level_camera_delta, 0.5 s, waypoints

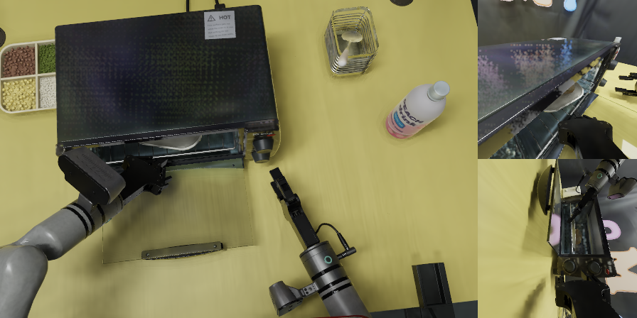R 72 789 149, -41 21 89, -9 -98 19, 50. L -144 799 192, 49 63 60, 78 0 -63, 0. Camera 869, 0 97 24, 100 0 0

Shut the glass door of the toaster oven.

R500500500500500500501 L472486447502499500500
